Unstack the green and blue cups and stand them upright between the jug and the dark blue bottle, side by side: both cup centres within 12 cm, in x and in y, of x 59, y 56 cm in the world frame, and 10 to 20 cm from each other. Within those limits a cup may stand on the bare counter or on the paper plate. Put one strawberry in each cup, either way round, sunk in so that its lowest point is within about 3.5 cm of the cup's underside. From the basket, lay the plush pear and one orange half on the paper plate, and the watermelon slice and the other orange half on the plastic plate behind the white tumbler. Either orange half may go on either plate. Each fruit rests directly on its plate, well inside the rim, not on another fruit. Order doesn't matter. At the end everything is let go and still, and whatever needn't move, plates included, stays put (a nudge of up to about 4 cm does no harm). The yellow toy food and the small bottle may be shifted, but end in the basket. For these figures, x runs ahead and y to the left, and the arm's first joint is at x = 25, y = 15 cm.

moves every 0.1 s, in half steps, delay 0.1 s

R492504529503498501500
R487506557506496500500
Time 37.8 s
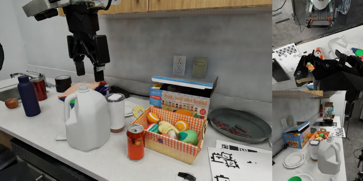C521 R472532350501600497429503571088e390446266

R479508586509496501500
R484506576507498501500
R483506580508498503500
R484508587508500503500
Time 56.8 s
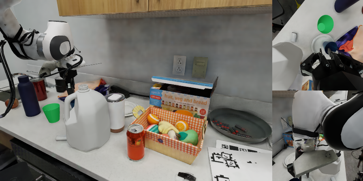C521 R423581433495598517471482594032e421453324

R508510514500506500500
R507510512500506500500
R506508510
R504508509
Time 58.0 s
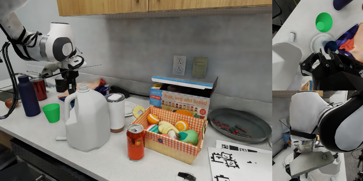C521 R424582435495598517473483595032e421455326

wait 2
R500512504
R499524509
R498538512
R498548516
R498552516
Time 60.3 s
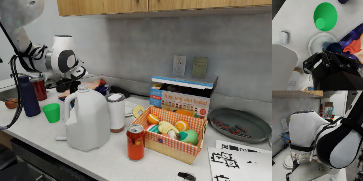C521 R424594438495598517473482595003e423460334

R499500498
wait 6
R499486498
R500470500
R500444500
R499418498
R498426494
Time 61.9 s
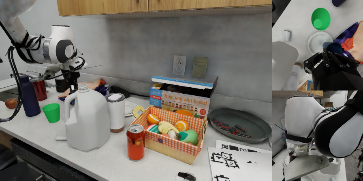C521 R424584440497598518473482595003e422457330

R498496490
R500496494
R500498496
R500498496
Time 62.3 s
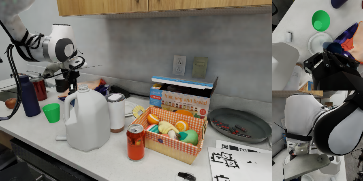C521 R424584439495598517474483595003e422457329

hold
hold
hold
hold
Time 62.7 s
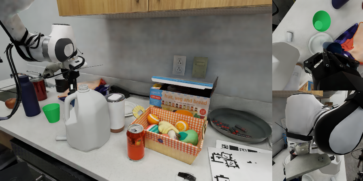C521 R424583438495598517473483595003e422456328

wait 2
R491506473
R483510444499502498497
R477512429
R475510417500502496497
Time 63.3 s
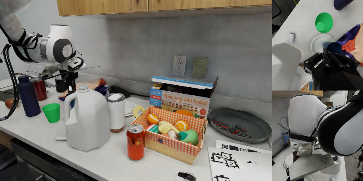C521 R422585434495599515473484595003e421455327

R474508411
R474506411500504496497
R472504410500506496497
R471504408502506495497
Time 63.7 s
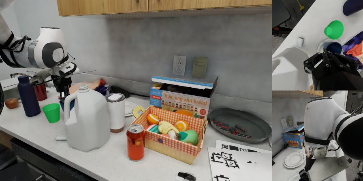C521 R419587421496599513472486595003e418451321

R473502423503506497497
R472498421506506498497
R471494419506506500497
R477492438506504500497
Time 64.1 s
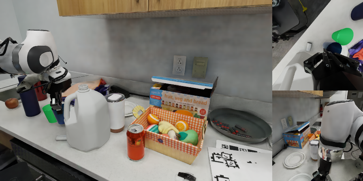C521 R415589408497599512473488596003e414448314

R479490439506500500497
R482488445509498501497
R481488447509498501497
R486488467509498501497
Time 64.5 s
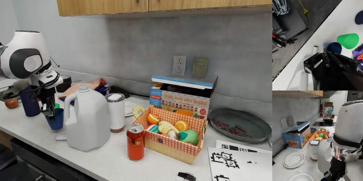C521 R412589397496599513474487596003e411445306

R488496475508498499497
R488504486508498499497
R487510488506498500497
R486512493507498501497
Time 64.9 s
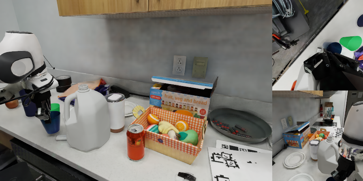C521 R411590391496599514474485595003e408444302

R489512500506498500497
R490512508
R490514513
R489516515
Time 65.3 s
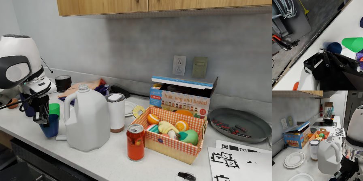C521 R411592388496599515474484595003e408444302

R490518517
R491516519
R491512519
R491508521
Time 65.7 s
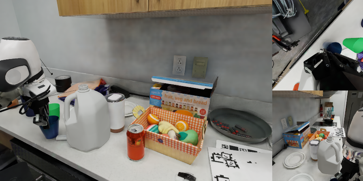C521 R411594388496599516474484595003e408444303

R491504521
R491504521
R491504521
R491504519
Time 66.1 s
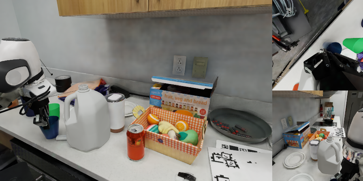C521 R411594388496599516473483595003e409444304

R493504516
R495502513
R499500509
R502500504
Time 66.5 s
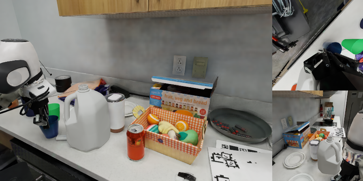C521 R409594390496598517473482595003e409445306

hold
hold
hold
hold
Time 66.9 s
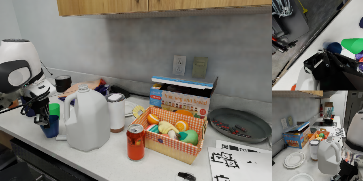C521 R410594391496598517473482595003e409445306

R499500498498500501525
R499500498498500501525
R499500498498500501523
R499498498498500501514
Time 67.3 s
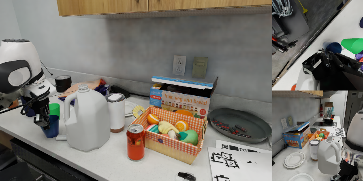C521 R410595391496598517473482595018e409445306

R499498498498500501505
hold
hold
hold
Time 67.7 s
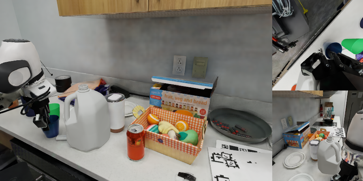C521 R410595390496599517473483595028e410445306

hold
hold
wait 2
R503484497
R502468495
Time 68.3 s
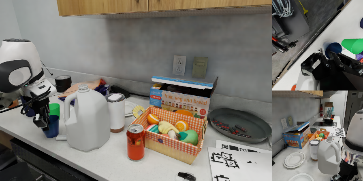C521 R410595390496599516473483595028e409445306

R506436489502502499500
R508408484504504498500
R527384480505506496500
R542368476505506496500
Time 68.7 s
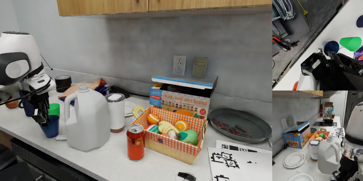C521 R410588390495599516476484596028e407444298

R564360472506508493500
R577358471506510493500
R584360472506510493500
R588362472504510494500
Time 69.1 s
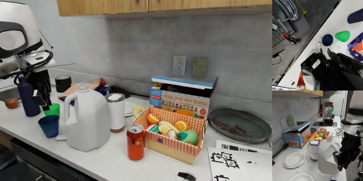C521 R418568388497598517481482597028e400443279

R593366475503510492500
R599370477503510492500
R616388483503512492530
R628406486503514492530
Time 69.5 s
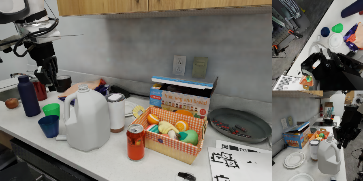C521 R430547385500598520488480597029e395445265

R629442492502518495528
R623474499503522497519
R616494504504522498510
R587506505502516499500
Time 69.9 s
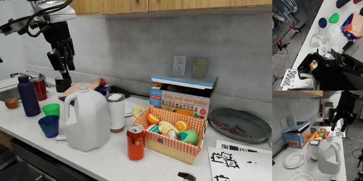C521 R447536383503597523499477597058e393446264

R588518514502516499500
R592526518504516498500
R606532521506518498500
R588530520506514498500
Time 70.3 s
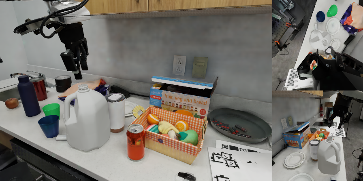C521 R458537383503597525508475596058e395445268

R589536522506516498500
R590540524506516500500
R599544524506518500500
R581536523506516500500
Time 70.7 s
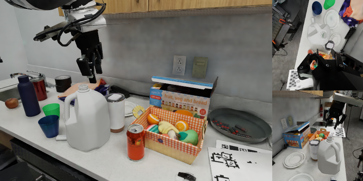C521 R469541384505596527517473595058e400443274

R582542527507516501500
R583548529507518501500
R592556529507520501500
R575548525507514501500
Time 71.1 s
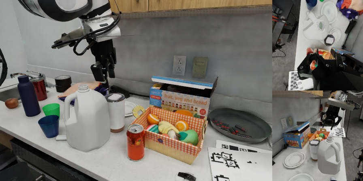C521 R480546386506596529525470592058e406442281

R577556529507514501500
R578560531507514501500
R585566532508516503500
R572556527507512501500
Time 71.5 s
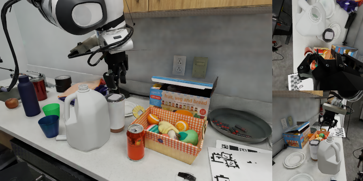C521 R489553388506595531534468589058e413442289

R572564529507512501500
R573568530506512500500
R568566528506512500500
R572572529506514500500
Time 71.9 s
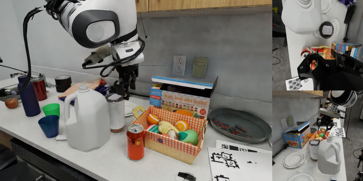C521 R497560392506594534541467585058e420444297

R577578529507514501500
R568568524506512500500
R571570525504512500500
R568568524504512500500
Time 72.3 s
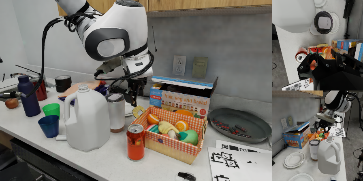C521 R504569395506593536548465581058e428447305

R564566524506512500500
R551552518504508498500
R545548516503506497500
R539542516503506497500
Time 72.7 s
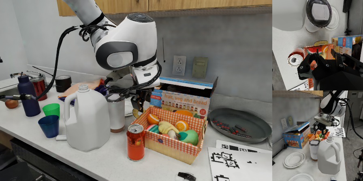C521 R511576397506593537553465578058e434451311

R537538515505506496500
R535536512503506497500
R532534509503506497500
R531532507
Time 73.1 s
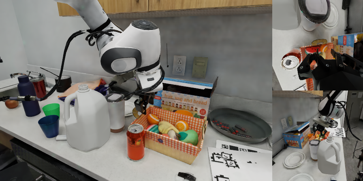C521 R514579399507592538555464576058e437453314

R529530508
R528530506503504497500
R526530505
R523526503
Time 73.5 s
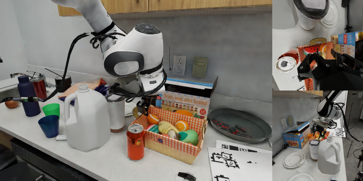C521 R516582400507592539557464574058e439455316

R518522501
R515518500
R513514501
R513514499
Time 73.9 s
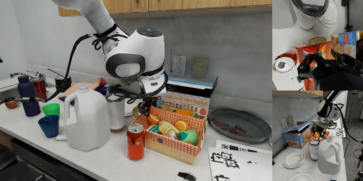C521 R517583400507592539557464574058e440456317

R513514499
R510514498
R507512497
R504506500
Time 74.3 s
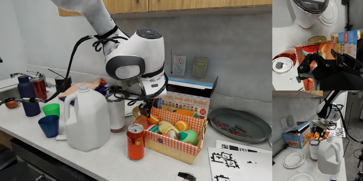C521 R518584400509591539557463574058e441456317

hold
hold
R498496501
hold
